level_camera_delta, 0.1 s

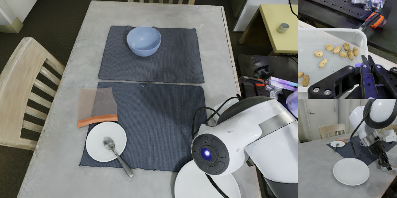R 316 552 127, 63 74 23, 34 0 -94, 5. Camera 595, 0 89 46, 100 0 0

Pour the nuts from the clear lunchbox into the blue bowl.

R499498500500500500496
